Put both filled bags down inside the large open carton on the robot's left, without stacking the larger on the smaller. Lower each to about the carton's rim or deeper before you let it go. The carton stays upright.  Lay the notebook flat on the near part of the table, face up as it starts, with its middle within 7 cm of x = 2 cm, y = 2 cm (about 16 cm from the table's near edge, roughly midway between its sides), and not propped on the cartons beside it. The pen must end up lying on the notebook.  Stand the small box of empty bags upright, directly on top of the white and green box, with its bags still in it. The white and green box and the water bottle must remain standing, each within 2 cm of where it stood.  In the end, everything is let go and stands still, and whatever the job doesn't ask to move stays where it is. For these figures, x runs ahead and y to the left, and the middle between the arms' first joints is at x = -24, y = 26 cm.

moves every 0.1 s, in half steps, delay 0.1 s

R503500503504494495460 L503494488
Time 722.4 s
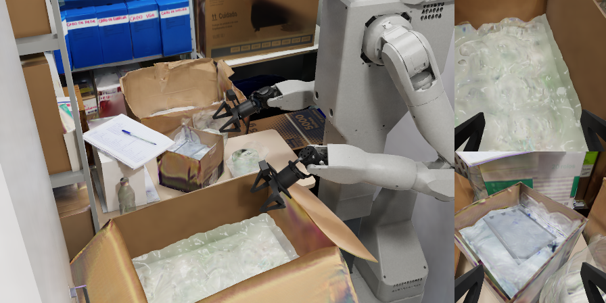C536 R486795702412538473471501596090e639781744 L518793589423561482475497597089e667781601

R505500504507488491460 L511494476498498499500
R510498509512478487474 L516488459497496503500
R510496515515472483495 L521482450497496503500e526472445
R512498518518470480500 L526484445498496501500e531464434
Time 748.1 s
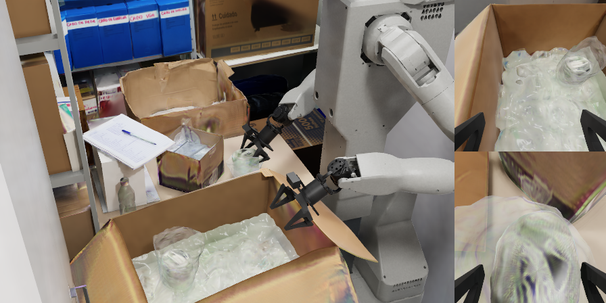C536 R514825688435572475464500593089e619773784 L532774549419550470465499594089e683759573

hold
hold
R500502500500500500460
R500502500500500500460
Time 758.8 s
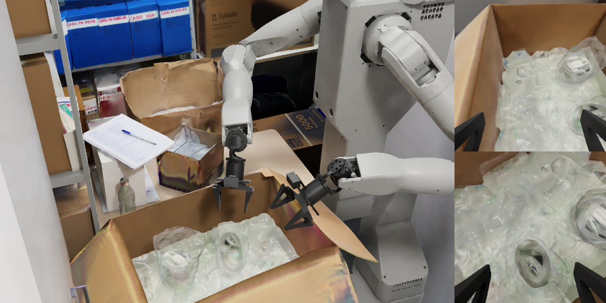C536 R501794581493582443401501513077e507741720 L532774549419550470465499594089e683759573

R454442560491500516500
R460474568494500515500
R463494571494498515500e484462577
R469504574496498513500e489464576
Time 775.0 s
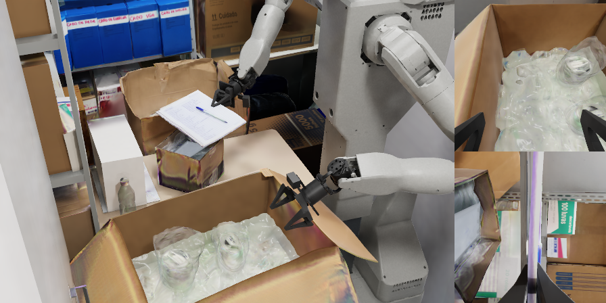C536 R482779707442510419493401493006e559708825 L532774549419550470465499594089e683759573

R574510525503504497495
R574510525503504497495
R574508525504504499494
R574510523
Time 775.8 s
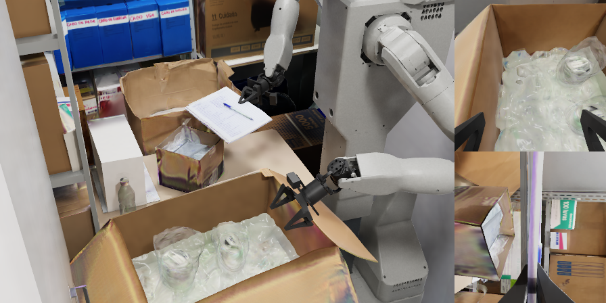C536 R510781716436513424491401491006e569697830 L532774549419550470465499594089e683759573

R574508523502502499495
R574508523502504499495
R575508521503504497495
R577508522
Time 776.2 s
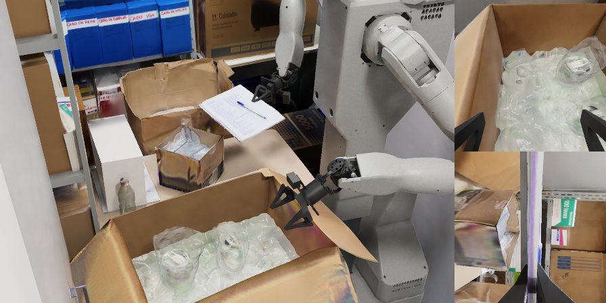C536 R522781720434514426490401490006e572693831 L532774549419550470465499594089e683759573

R575514521502502499495
R573522521505504497495
R568536517
R563544514
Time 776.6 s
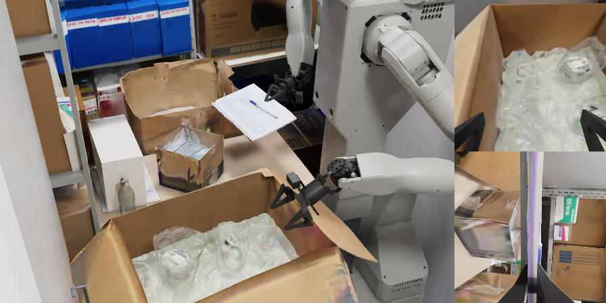C536 R535784725431516429489401489006e574692832 L532774549419550470465499594089e683759573

R549558510501500498495
R540568505
R529570500
R521572498
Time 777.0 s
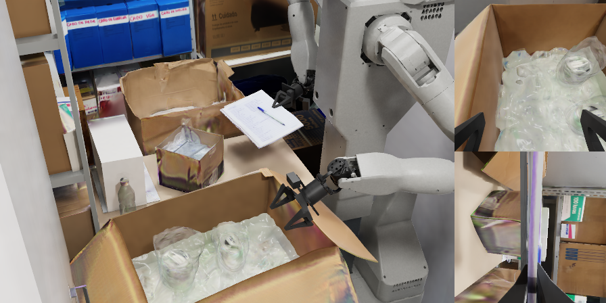C536 R542794728430517430488401488006e573699831 L532774549419550470465499594089e683759573

R516574496e513564491
R518574497e519566491
R532592503501498496495e524574488
R534610504e528586483
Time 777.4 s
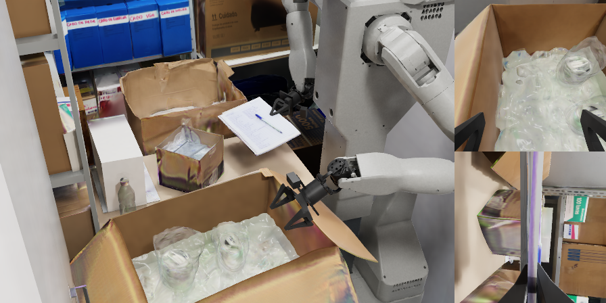C536 R540802727430516430490401488006e572708829 L532774549419550470465499594089e683759573

R533618501e533594480
R533616501e538592477
R534580499e533564485
R532562497e529550487
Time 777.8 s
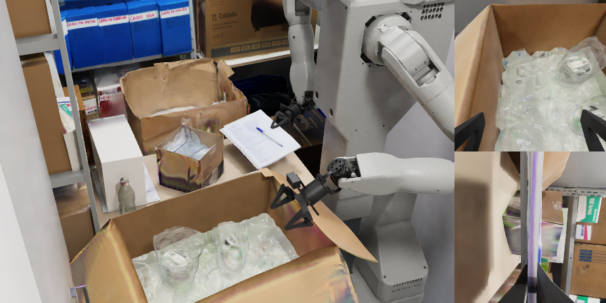C536 R541820728430518431488402487006e576719827 L532774549419550470465499594089e683759573

R529548494
R519544499
R513524499
R515520500
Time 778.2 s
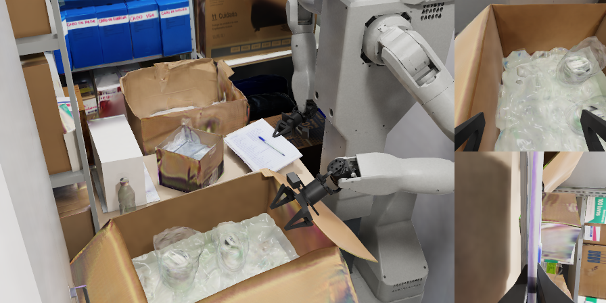C536 R544828728430519431487402487006e580727824 L532774549419550470465499594089e683759573

R519518493
R516520496
R518518497e528516497
R516514496e532514499
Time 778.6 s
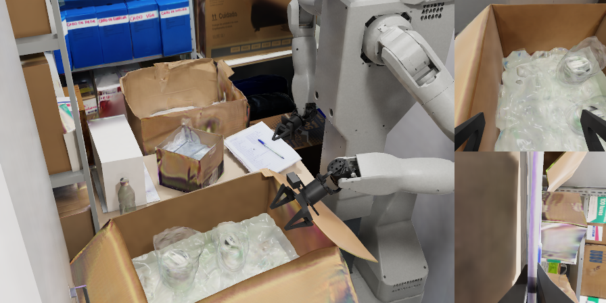C536 R543832728430518431488402487006e582730823 L532774549419550470465499594089e683759573

R521520500
R535530502504496495495
R529526500504496495495
R518512497
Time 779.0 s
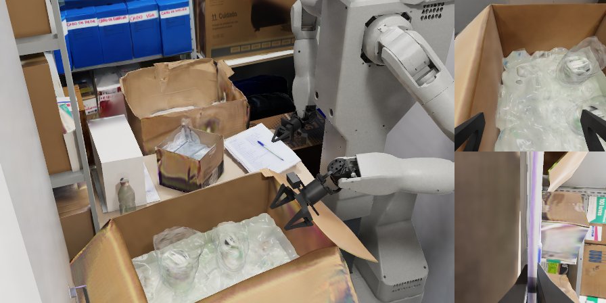C536 R544835729430518431488402487006e585733823 L532774549419550470465499594089e683759573

R511504497e516504501
R509502496e516502501
R515504498
R529510500
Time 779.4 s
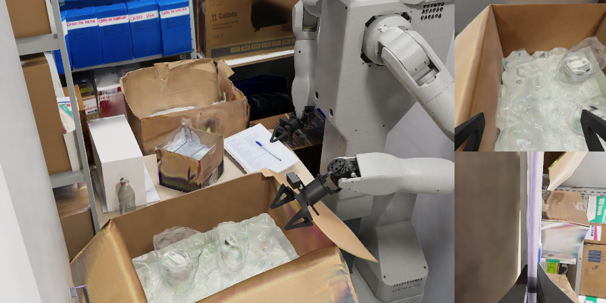C536 R541834728430517431489401487006e587733822 L532774549419550470465499594089e683759573

R521506498
R513504499
R504502499
hold
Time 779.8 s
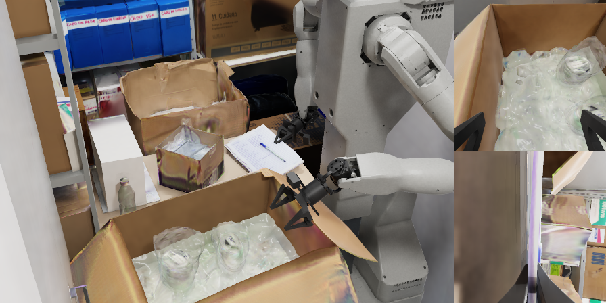C536 R546836728431519430487402486006e587733823 L532774549419550470465499594089e683759573

hold
hold
hold
hold
R498500499503500497540
